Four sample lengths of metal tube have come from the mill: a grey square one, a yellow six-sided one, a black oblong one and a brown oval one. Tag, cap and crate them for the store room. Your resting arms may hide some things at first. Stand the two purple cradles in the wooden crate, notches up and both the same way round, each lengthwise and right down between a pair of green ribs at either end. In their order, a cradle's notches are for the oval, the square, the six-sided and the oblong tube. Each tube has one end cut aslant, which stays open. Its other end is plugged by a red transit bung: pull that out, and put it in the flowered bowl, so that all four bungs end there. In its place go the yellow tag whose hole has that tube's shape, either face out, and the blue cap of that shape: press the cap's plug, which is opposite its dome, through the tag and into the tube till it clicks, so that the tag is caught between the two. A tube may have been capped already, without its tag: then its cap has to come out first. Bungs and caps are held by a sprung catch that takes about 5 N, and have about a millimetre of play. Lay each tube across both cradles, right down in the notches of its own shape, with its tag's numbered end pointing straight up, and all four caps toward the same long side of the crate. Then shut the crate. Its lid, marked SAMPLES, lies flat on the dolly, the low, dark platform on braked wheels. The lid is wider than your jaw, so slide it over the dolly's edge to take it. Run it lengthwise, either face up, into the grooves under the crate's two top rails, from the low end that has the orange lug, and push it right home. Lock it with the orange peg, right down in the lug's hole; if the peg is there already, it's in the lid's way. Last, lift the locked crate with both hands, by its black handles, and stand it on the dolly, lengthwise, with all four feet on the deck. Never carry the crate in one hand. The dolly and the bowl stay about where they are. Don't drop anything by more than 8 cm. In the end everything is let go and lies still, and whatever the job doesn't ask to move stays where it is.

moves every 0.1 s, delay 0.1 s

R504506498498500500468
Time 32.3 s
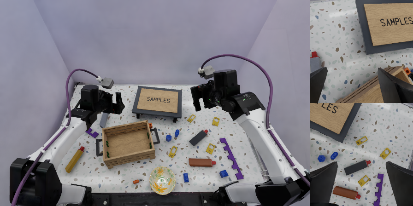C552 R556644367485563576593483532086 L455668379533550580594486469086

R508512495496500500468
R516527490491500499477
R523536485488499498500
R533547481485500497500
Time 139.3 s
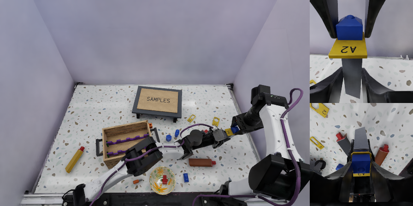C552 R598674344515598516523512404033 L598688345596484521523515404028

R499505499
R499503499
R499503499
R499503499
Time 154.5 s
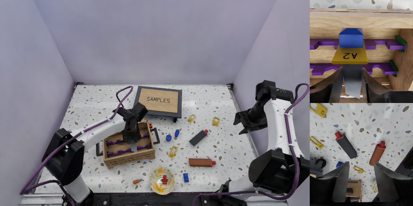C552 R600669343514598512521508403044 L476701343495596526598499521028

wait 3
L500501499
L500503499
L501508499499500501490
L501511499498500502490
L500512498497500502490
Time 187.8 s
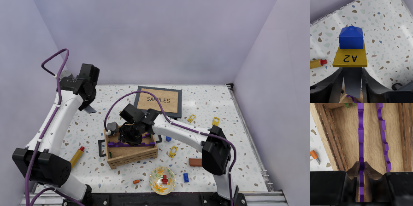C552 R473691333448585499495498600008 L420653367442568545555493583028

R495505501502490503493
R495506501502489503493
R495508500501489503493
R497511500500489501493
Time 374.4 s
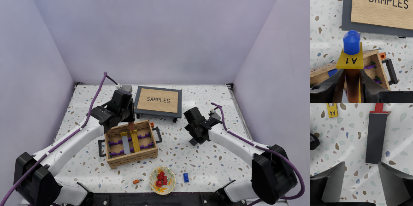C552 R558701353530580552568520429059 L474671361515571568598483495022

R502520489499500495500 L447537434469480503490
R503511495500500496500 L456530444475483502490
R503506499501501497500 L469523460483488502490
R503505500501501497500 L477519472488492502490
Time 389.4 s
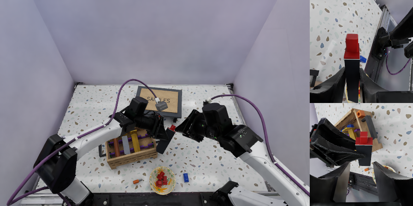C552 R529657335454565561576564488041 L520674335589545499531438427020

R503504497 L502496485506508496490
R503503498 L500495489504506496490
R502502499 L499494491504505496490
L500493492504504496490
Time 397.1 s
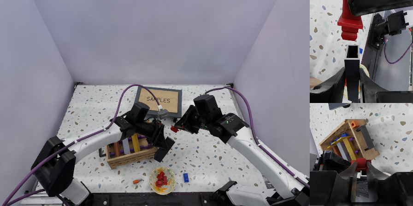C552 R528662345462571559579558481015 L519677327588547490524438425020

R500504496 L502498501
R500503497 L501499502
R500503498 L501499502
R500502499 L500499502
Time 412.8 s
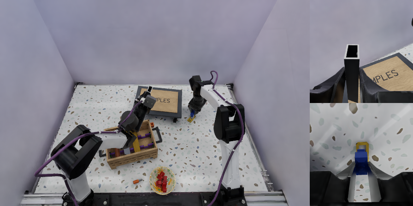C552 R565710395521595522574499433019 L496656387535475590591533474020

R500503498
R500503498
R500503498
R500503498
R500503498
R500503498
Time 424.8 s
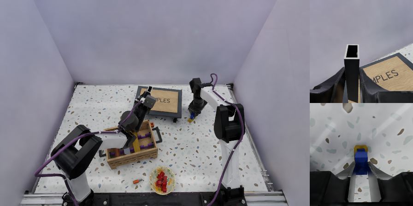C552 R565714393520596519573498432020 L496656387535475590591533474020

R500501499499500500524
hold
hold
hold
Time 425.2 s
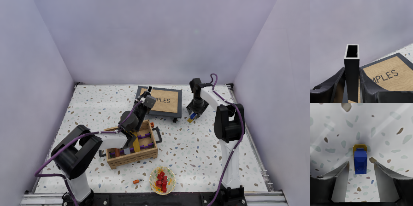C552 R565714393520596518574497432044 L496656387535475590591533474020

hold
R499503504501500500500
R499505505502500500500
R499508505
R499509505
R500512503
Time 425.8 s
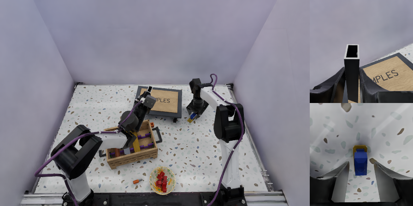C552 R565715393520596519574498432044 L496656387535475590591533474020

R500514500
R500515499
R500513500499501500500
R500511501
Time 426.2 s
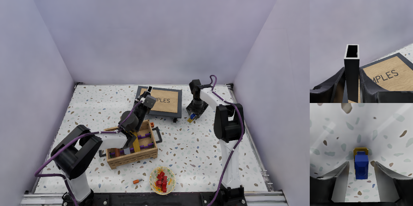C552 R565717393520596519574498432044 L496656387535475590591533474020

R500509500
R500505502
R500503502
R500503502
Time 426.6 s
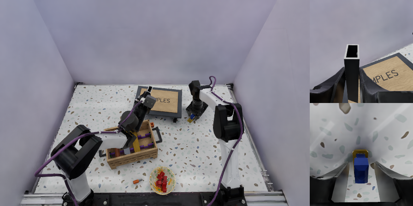C552 R565719393520596518573497432044 L496656387535475590591533474020

R499503502
R499503502
R500503502
R500502502501500500460
R500502502501500500460
R500502500501500500469
R500502499500500500476
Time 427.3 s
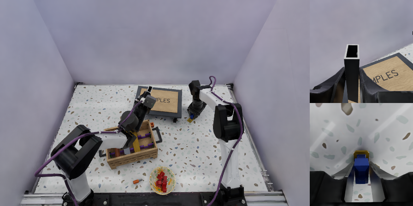C552 R565719394520596519574498432025 L496656387535475590591533474020

R500502499500500499476
R500502499500500499476
R501500498
R501499497
R501494495498500499490
R501490494
R500481492
R500472490497499500490
R495456480497497503490 L507503499498501499490
R490441473499495505490 L514506497497501499490
R483424462502492509490 L529512492493501498490
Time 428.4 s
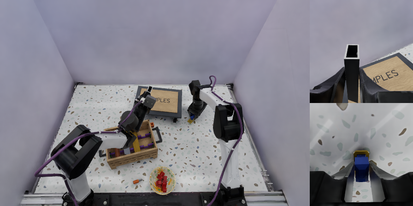C552 R565717391520597515574496433025 L496656387535475590591533474020

R478411451505490512490 L544518488490502497490
R475407436505488514490 L564520480489504496490
R475410428504488514490 L574524475488505495490
R479418424503488512490 L578533468488505497490
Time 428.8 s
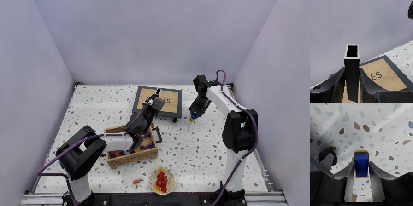C552 R560695379508597522578508437025 L509656382538476589591528468020

R482425424502489510490 L577539463489506498490
R486440437502490508490 L571544460491507498490
R488451450502492506490 L566547458493507498490
R491470466501493504490 L554550461494506499490
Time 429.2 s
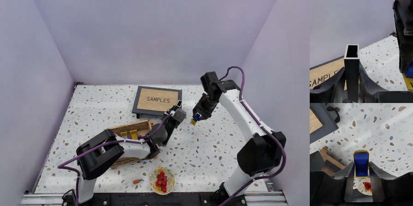C552 R555673362496596529581520445025 L534665369547483586587523457020

R493482477500494502490 L546549464495506499490
R495491485499496501490 L532539473496504500490
R497495488498496500490 L523530481497503500490
R498495489498497500490 L514516490
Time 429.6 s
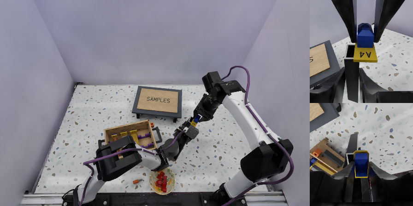C552 R554669357494596529582521447025 L547680357554489583583524449020

R497494491 L511508494
R497494491 L508505496
R497494491 L507505498
R497494492 L507506498
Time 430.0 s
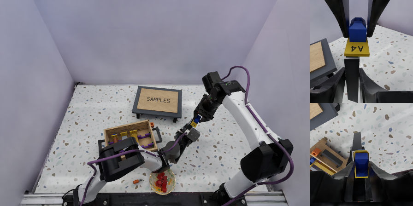C552 R554669357494596528582521447025 L549682356555489583582523449020

R497494492 L507506498
R497494493 L506507498
R498494495 L504505497
R500493498 L502502498
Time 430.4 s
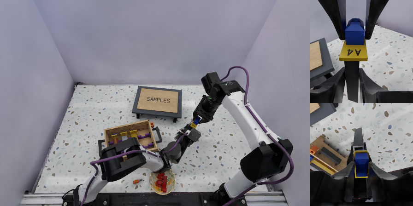C552 R553670355494596526583520448025 L550683356555489583583522448020

R500493500
R500494501
R500495501
R500496501
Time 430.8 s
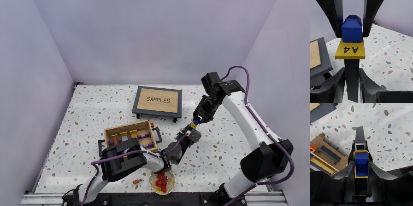C552 R553669355493596526583520449025 L550683355555489583583522448020

R500498501
hold
hold
hold
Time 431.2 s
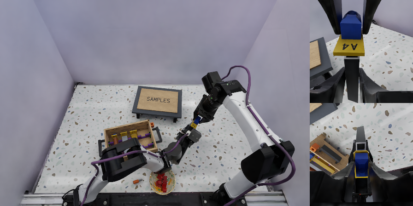C552 R553668355493596527583521449025 L550683355555489583583522448020

R500502502
R500503502
R500504503499500500490
R500505504
R500505504
R500504503
R500505503
R500505504
R500504503
R500504503
R500504503
R500503503
R500501502
hold
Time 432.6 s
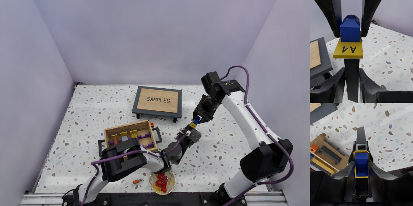C552 R553669355493596526584520449025 L550683355555489583583522448020

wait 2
R501500500
R501501500499500500490
R501503501498501499490
R500505501
R500507501497500499490
R500509500497500499490
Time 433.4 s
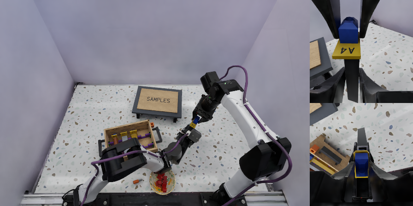C552 R553670356493596525584520449025 L550683355555489583583522448020

R499509500497500499490
R499509499497500499490
R499508499
R500506499
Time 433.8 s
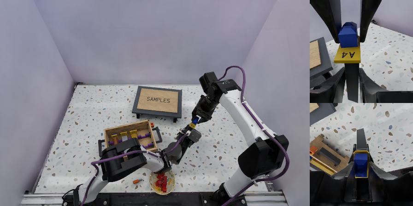C552 R553672356493597523584518449025 L550683355555489583583522448020

R500506499
R500505499
R500505499
R500505499
R500505499
R500505499
R500505499
R500504499
R500503499
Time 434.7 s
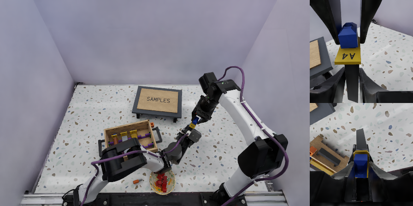C552 R553673356494597522584517448025 L550684355555489583583522448020

hold
hold
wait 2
R500499499499500500514
R500499499499500500511
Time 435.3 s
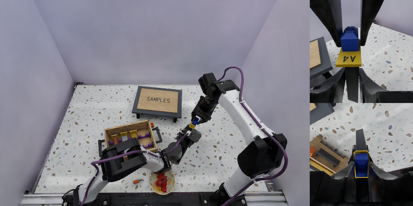C552 R553673356494597522584517448025 L550684355555489583583522448020

R500499499499500500510
hold
hold
hold
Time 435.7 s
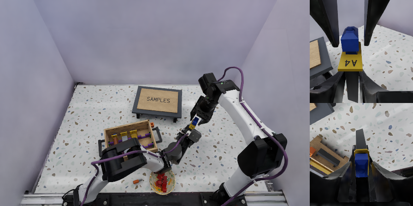C552 R553673356494597522584517448035 L550684355555489583583522448020

R502497499500500500500
R503495499502501500500
R504493500
R505491500503501501500
R504491500503501501500
R503491500503501501500
R503491500503501500500
R503491500503501500500
R503491500503501501500
R503491500503501501500
R502491500503501501500
R502492500503500500500
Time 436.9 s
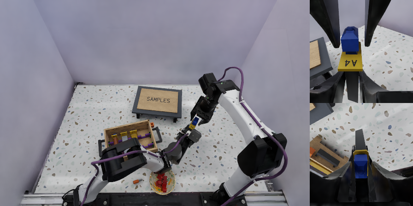C552 R553673356494597522584517448035 L550683355555489583583522448020

R501494500
R500498500
hold
R500502499
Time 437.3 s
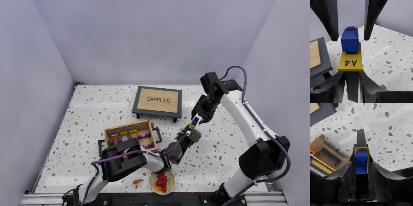C552 R553671357493597524583519448035 L550683355555489583583522448020

R500502499
R500502500
R501502500
R501502500
R501502500
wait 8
R500502500500500500465
R500502500500500500465
R500502500500500500478
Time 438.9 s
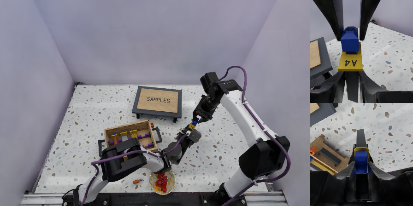C552 R553671356493597524583519448021 L550683355555489583583522448020

R500502500500500500482
R500502500500500500482
R500502500500500500482
R499504500499500500490 L500497500
R498506500498500500490 L500494500501500498490
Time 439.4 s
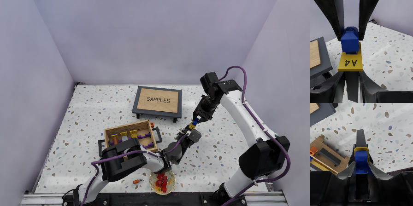C552 R553671356493597524584519448019 L550684355555490583583522448020

R498508500497500500490 L501491500501501497490
R498511500496500499490 L501488500501501496490
R498512500495500499490 L501487499502501495490
R498513500495500499490 L501485499502501495490
R498512500495500499490 L501485499502501495490
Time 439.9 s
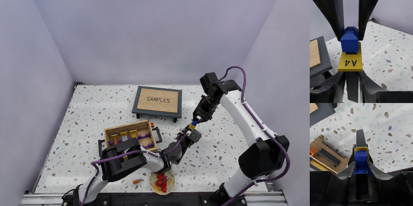C552 R553672357494597524584518448019 L550684355555490583582523448020

R498511500496500499490 L502483499502501494490
R498510500496500499490 L502482499503501494490
R498509500496500500490 L502482499503501493490
R498509499496500500490 L502482499503501493490
R498509499496500500490 L502482499503501493490
R498508500497500500490 L502482499503501493490
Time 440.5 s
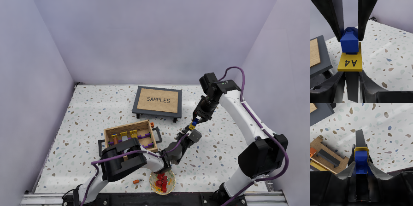C552 R553673357494597522584517448019 L550685355555491583582523448020

R498506500 L501484499502501494490
R499506500 L501484499502501494490
R499506500 L501484499502501494490
R500499500500500500490 L500491499501500497490
R502491499503501501490 L499498500500500499490
R503487499504501501490 L498502500500499501490
R504483499506501502490 L497506501499499502490
R503486499505501501490 L498506501
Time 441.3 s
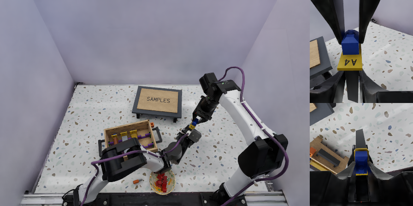C552 R553672356494597523584518448020 L551684355555489583582522448020

R502491500503501501490 L498508501499499503490
R502494500502501501517 L497511501498499504490
R502495500502501500517 L497512501498499505490
R502495500502501500516 L497512501498499505490
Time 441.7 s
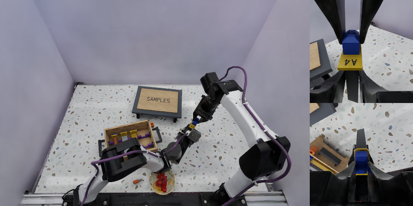C552 R553671356493597525583519448027 L551681355555486582583520448020

R502495501 L497520501496498509490
R501494501 L498527502495498512490
R501494501 L498529502494498513490
R501494501 L498529502495498513490
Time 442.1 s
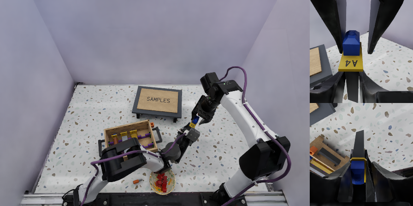C552 R553671356493597524583519448035 L551678355555481582584516448020

R502493499500500500500 L498528502495498512490
R503493497498500500500 L498525502495498510490
R504487497 L498522502496499509490
R504481498497499500500 L498519503496499507490
